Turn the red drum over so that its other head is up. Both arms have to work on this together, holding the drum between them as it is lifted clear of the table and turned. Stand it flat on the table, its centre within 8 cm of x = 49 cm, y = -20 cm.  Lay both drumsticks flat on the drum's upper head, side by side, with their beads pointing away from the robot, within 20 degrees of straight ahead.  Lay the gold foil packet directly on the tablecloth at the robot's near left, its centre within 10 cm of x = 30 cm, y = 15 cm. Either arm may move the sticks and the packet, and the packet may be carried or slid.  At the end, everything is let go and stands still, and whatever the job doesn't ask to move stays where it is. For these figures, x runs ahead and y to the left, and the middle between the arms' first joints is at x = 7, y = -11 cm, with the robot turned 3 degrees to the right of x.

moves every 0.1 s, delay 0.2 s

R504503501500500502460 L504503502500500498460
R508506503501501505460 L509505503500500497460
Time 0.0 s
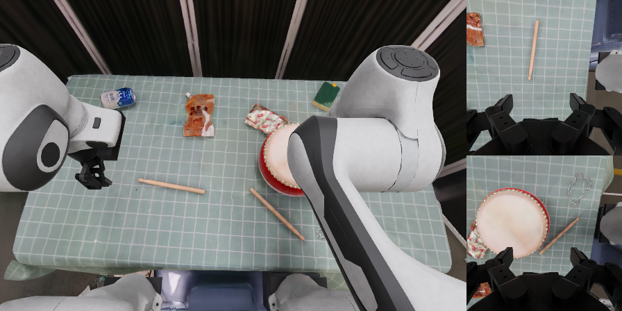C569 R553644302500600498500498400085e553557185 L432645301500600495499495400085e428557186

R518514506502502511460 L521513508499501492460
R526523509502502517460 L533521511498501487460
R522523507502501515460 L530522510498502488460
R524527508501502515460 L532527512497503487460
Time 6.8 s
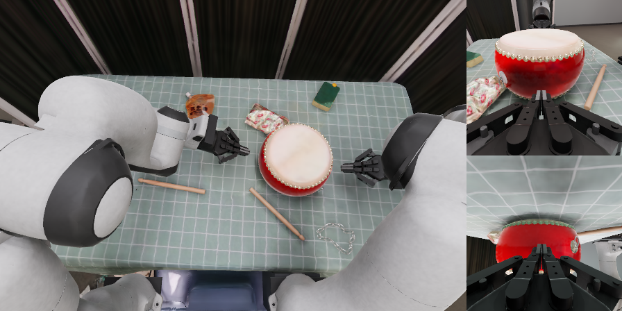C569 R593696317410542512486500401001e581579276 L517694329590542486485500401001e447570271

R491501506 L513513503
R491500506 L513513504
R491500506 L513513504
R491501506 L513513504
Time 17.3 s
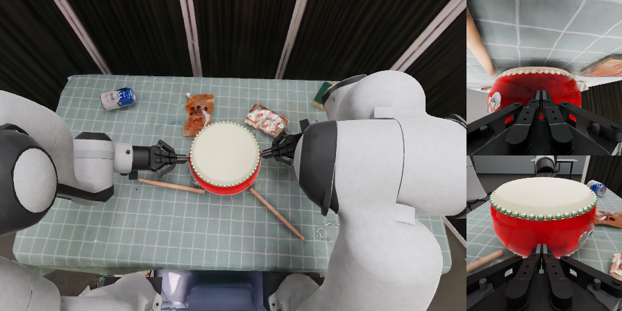C569 R530697329410542490489501599001e549573276 L465698325589543513486498599001e426564266

R519496505 L489488487498502498499
R519498505 L489486488498502498499
R519499505 L489485488499502498499
R516500504500497500499 L491485489
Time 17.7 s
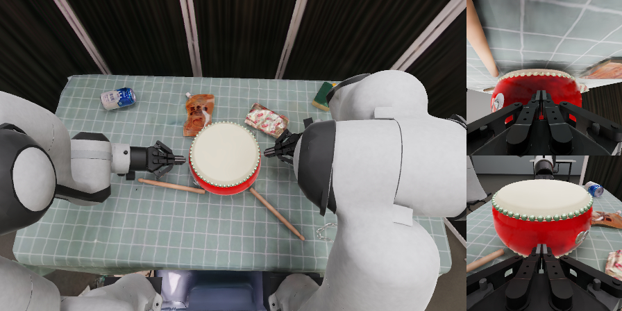C569 R532695329410542491490500600001e549572276 L463698324589543512487499599001e426564266

R515501503500497500499 L493485490
R513502502500496500499 L496485490
R513502502500496499499 L497485490
R512502502500496499499 L497485490
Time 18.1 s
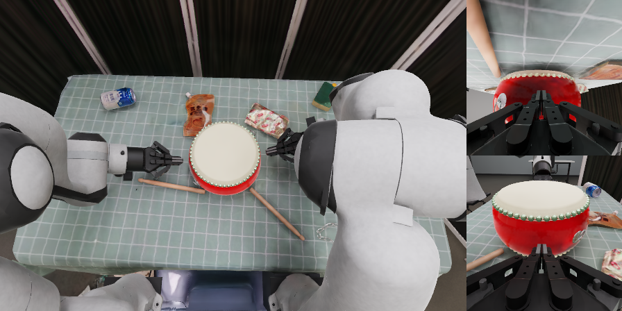C569 R534694330410542492491500600001e549572276 L461698324589543512487499599001e425564266

R513503502500496499499 L497485490
R511503501499496499499 L497487492
R509505500499497500499 L498490493
R504505500 L499495494
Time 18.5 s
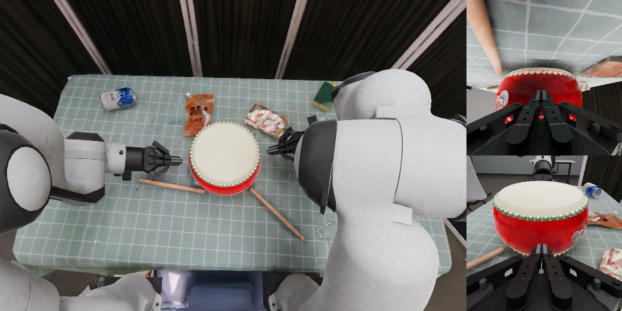C569 R535694330410542491490500599001e549573277 L460696323590543511488500599001e425563265

R501504499 L501498496
L501501498
L501502500
R499497500 L500503501
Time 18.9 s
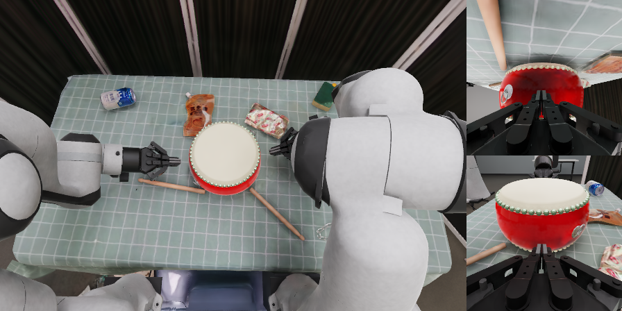C569 R537696330410542488487501599001e549575279 L460694321590542511488500599001e424561263

R499496500 L500503502
R499496500 L500503502
R500497500 L500503502
R500497500 L500503502
R500497500 L500503502
R500497500 L500503502
R499497500 L500503502
R499497499 L500503502
R499498499 L500503502
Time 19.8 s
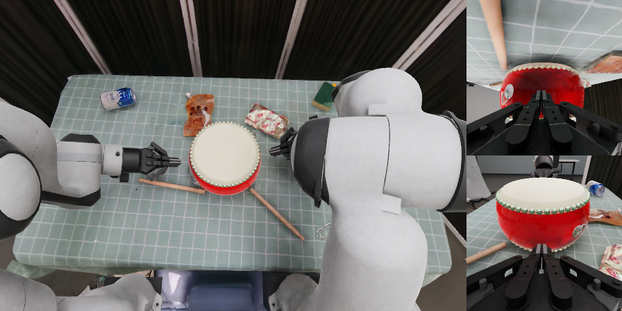C569 R537696331410542488487501599001e549575279 L460694321590542511488500599001e424561262

R499499498 L500503502
R499500498 L500503501
R499501498 L500503501
R499501498 L500503500
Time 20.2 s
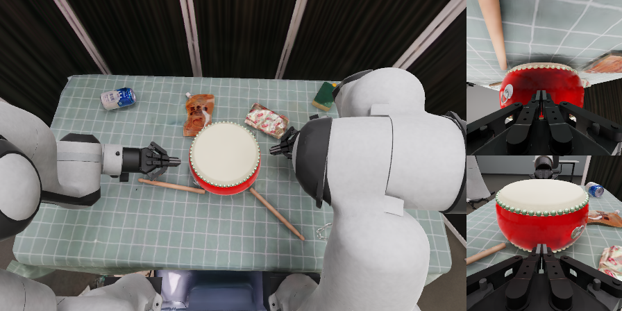C569 R537695331410542488487500599001e550575279 L460694321590542511488500599001e424561263

L500502500
hold
hold
hold
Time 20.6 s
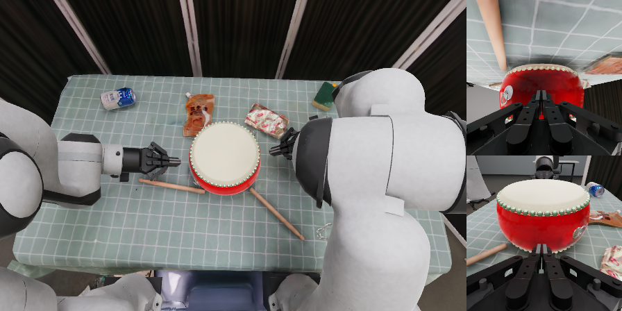C569 R537695330410541488487501599001e550575279 L460694321590542511488500599001e424562263

hold
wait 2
R501500499503499498540 L503495502500500501540
R502499497506497496540 L506490503501501503540
R502498493511494494540 L513478508501502507540
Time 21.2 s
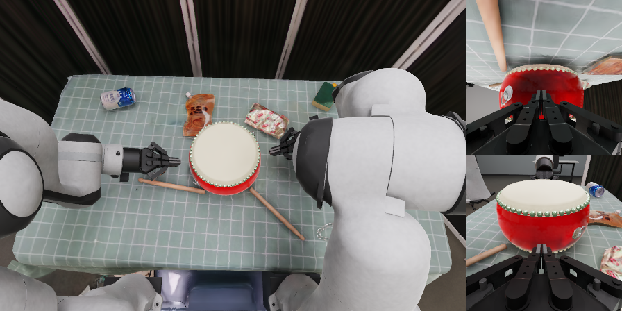C569 R537695330410542489487500599002e550574278 L460694321590542511488500599002e425562263

R501496489516491492531 L518467512502502511540
R500495490514492494518 L517465510502502511540
R499494489513492494506 L518456510502502512540
R501495489513492494500 L518453508502503513536
